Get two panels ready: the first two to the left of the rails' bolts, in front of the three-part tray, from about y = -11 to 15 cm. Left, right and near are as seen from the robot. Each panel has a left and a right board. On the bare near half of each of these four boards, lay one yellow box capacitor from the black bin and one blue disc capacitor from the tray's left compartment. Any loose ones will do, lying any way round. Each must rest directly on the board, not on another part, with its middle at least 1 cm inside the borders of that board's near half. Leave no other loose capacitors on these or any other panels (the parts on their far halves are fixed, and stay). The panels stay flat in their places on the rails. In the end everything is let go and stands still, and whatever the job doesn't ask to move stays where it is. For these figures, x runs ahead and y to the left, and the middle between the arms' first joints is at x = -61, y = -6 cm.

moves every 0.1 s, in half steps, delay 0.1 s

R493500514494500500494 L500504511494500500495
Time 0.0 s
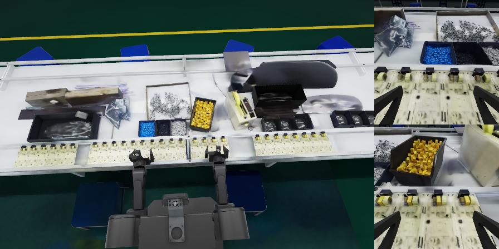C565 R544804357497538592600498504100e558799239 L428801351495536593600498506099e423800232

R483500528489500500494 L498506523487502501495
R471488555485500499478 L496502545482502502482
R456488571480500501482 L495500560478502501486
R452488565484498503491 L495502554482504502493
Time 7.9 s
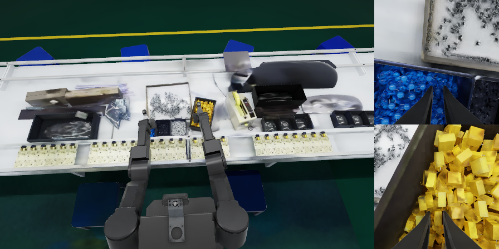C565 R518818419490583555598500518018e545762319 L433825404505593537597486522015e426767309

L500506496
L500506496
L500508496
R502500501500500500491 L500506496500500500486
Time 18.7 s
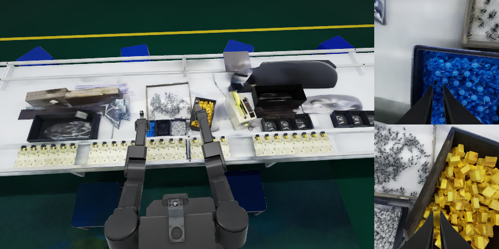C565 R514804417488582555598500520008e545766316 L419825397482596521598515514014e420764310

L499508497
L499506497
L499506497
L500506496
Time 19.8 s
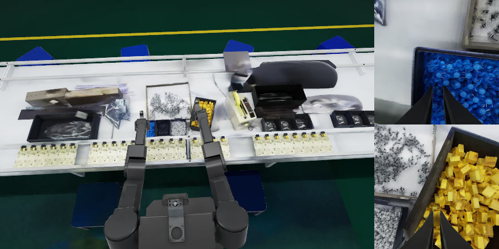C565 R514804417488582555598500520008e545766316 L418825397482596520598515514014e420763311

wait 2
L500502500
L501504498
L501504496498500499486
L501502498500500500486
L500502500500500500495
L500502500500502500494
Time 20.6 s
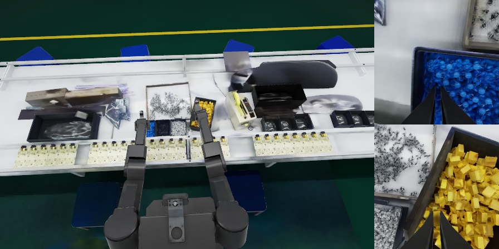C565 R514804417488582555598500520008e545766316 L418825397482596520598515514007e420764310

L501502498500500500494
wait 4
L500490500
L500480500
L499466504505502498494
L496456505510502495494
L496450500518502487494
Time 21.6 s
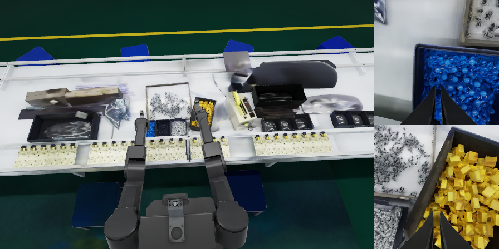C565 R514804417488582555598500520008e545766316 L419820396486597522599511513007e419768307

L497448497524502481494
L493454497523502485494
L494462500516500491494
L497474503510500495494
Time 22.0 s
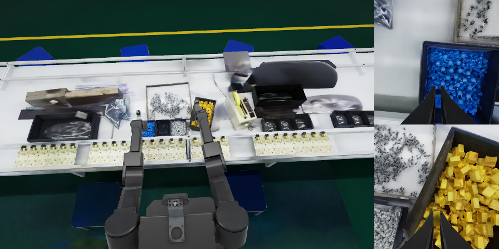C565 R514804417488582555598500520008e545766316 L419814395495594532599501512007e416773301

L500486504
L497496501
hold
L496498499
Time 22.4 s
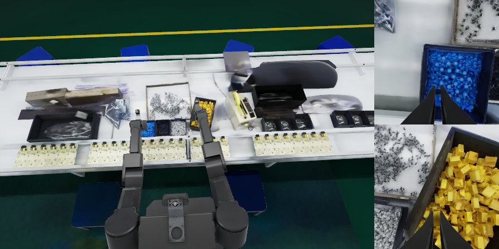C565 R514804417488582555598500520008e545766316 L419813395496594534599500512007e416774300

L496498499
hold
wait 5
L506498485502504501494
L511496470506508500494
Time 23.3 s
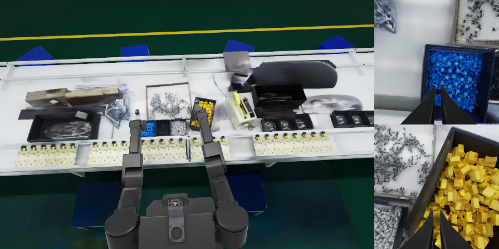C565 R514804417488582555598500520008e545766316 L419812395496594534599500511007e415776297

L517494449513514500494
L522490436517518500494
L519482443517518500494
L521480444515514501494
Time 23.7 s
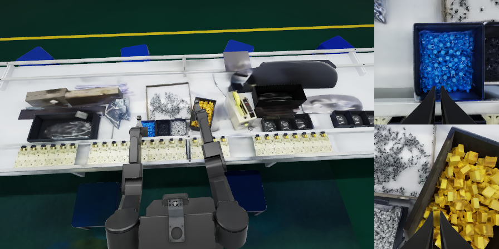C565 R514804417488582555598500520008e545766316 L423813382502591541600498499007e414784286

L523478443515510501494
L527486440511510500494
L526494435506508500494
L523490438508506501494
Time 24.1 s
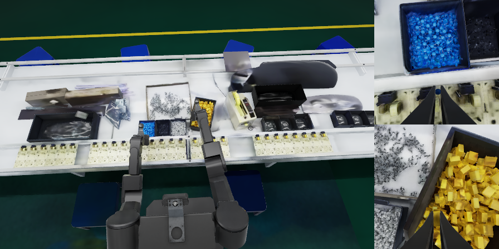C565 R514804417488582555598500520008e545766316 L428812370505588546600499493007e413791272

L527490440508506501494e489518443
L528494436506506502494e487514442
Re509494503 L527494433505508504494
Re509494503 L532494437504506500494
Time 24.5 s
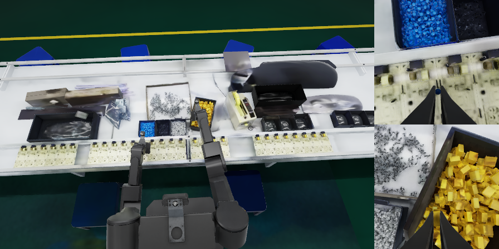C565 R513804417487583555598502520008e545766316 L432811357506587550599499490007e412795260

R508498501 L532498437504506500494
R516496504 L534500436506508500494
R509498503 L530502447506506502494
R504498501 L521518461e491502460
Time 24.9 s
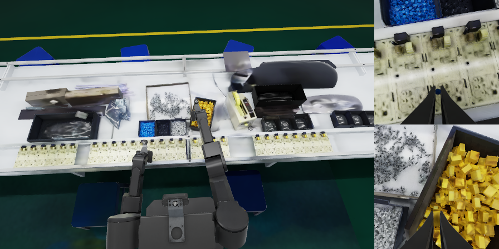C565 R515804417489583555598500520008e546766316 L436812345508586551599499486007e412797249

L514530475e490500469
R498494482501496503494 L508534479
R499492461502490501494 L504530489
R490496441506484502494 L504514501
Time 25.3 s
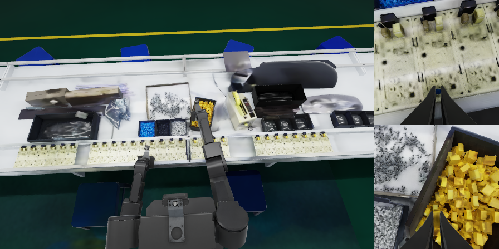C565 R515802412486582555597501524008e548771312 L438816341508584553599499486007e411797243

R477502430505480504494 L502510501
R470496431505478504494 L504508500
R457490443507476505494 L503506499497500501514
R447490453509474505494 L504506500497500501509e492496505
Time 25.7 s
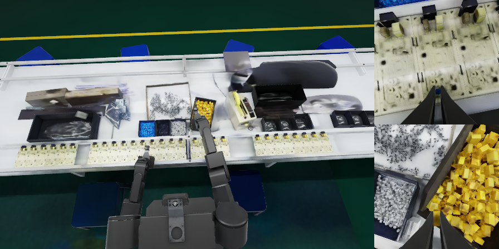C565 R510803401476581554593503537008e551778304 L438816341508584553599499486008e411797243

R445498454506476507494 L504506501499502502507e490496505
R442508451504476506494 L499492508
R440510450504474506494 L496476516
R437508451503474503494 L499466521
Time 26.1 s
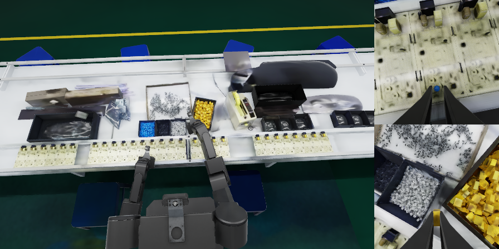C565 R498803391463577551584504555008e552782299 L438817341507586550599500486016e410796246

R437506451503476503494 L498458551501498498500
R430506448504474506494 L497460571500500496500
R430508448504474508494 L496464584498500495500e485478593
R432510449502474507494 L494482579493498497500e484474590
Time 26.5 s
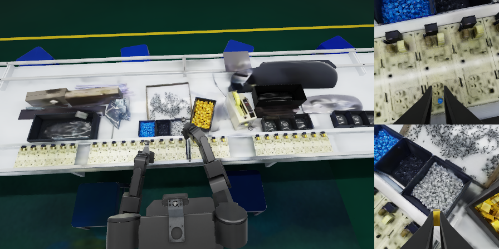C565 R489804384454575548575503567008e552784296 L437811351510587549599497485016e410795255

R429506450504474508494 L492494580492500499500
R423504448504472508494 L493498581493500497500
R444504462500482504494 L496498552
R442502461500484504494 L498498551493500497500
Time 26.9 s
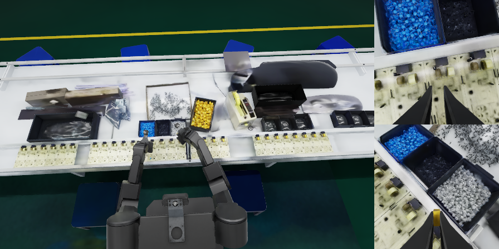C565 R479805376445573541563503578008e551785294 L435811364509589544599496486016e408789272

R432500453504478508494 L502500563491502495500e491464569
R417504441503472510494 L498494587493500495500e492452591
R439504458500482506494e487500501 L495490558
R440502461500482506494e487498506 L488506549488498498500
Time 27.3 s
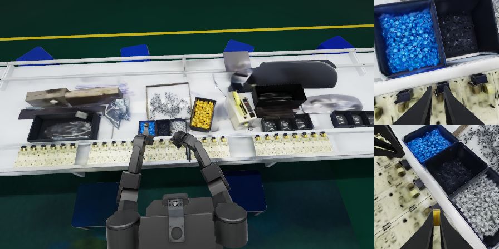C565 R469806369437570535551503586008e550786294 L435811376513591540599493485016e408783284

R436502455502474505494 L492516557479498494500
R433504451502474505494 L489510575479496492500
R428504452502474505494 L499504572482498491500
R421502449502472507494 L501522554476500491500e508430582
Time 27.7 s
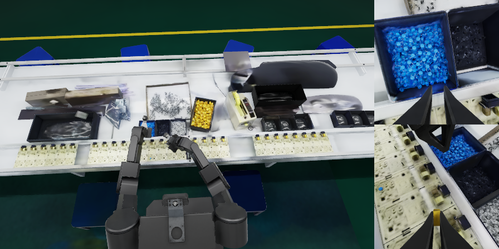C565 R461807361431567527538502593008e548786295 L433813387516594530598488486016e408775295

R421502449502474505494 L498528546476498491500e509424578
R425500455504472506494 L491528535481498499500
R424502457506470507494 L499532521487498500500
R442502472503478503494 L508528507491500501500
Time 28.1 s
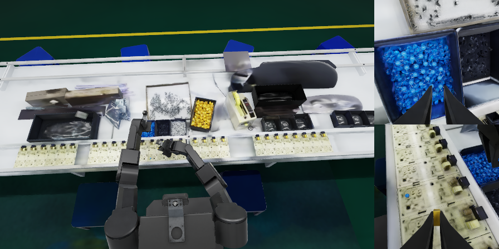C565 R448809352424563514519500598008e544785296 L432819393519596519598483488016e410765306

R449518481500490500494e475486521 L506512502494500500500
R451534488e473488516 L503492510
R463538486 L503484514
R474526490 L504482512
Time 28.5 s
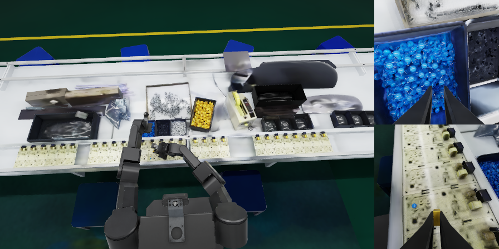C565 R442814349423563511514500599008e542783299 L432822392519597515598482489016e411763308

R481508495 L505486510
R484500496 L504486512
R482494496499498502519 L505486510
R482494496499498502519 L504492506
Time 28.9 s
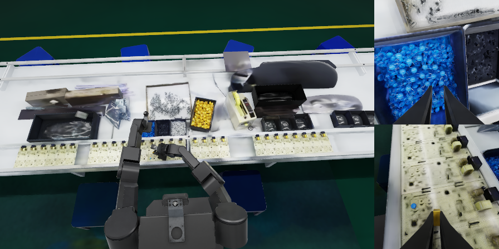C565 R442816349424563511515500599010e541783299 L432820394519597516598483488016e411763308

R482494496499498502516 L506500500
R482492496 L504500500
R484492496
R492494499
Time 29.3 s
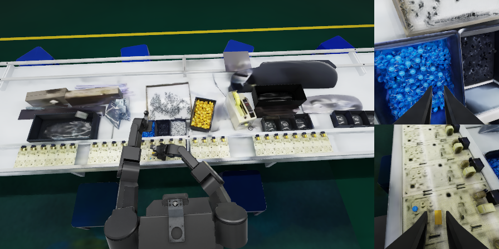C565 R440816348423563511514501599025e540783299 L433820394519597516598482488016e412762308

R497498501
R506482502
R510464502
R530452517500510500500
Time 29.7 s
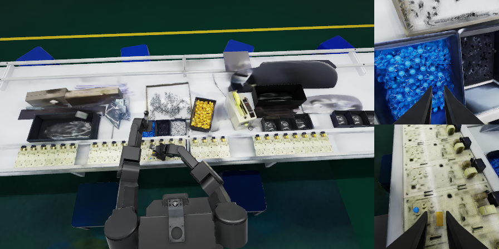C565 R440814347424565509513502599025e540783299 L433820394519597516598482488016e412762308

R554452537501518498500
R556466532501518498500e543500499
R569488538500520494500e549498499
R575502539500522489500
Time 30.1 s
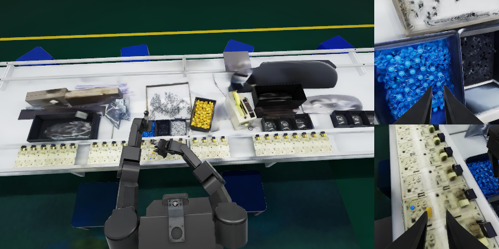C565 R448807353427567517525502597025e543783299 L433820394519597516598482488016e412762308

R572496542498524493500
R574492542498524495500
R579500544495526492500
R578502542495524492500
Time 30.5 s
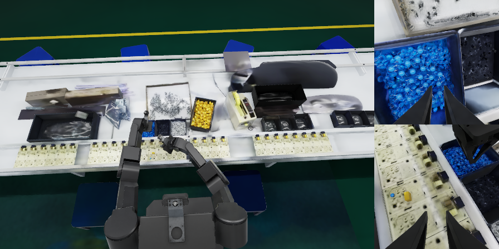C565 R459805362435571527540502592025e548783299 L433820394519597516598482488016e412762309

R576500541496524492500
R578496542496526492500 Le492492504
R578496542499526491500 Le492492504
R578496544499524491496 L487500500
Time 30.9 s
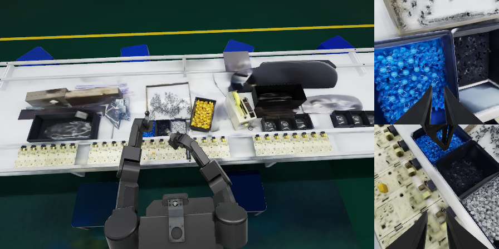C565 R471805369444576534555503584025e552782298 L435821393521597515597481487016e412762309

R581498545497526490500 L486496503
R581494547497526490500 L492496504
R583492552500526489500 L499496504
R583492552500526489500 L499496502
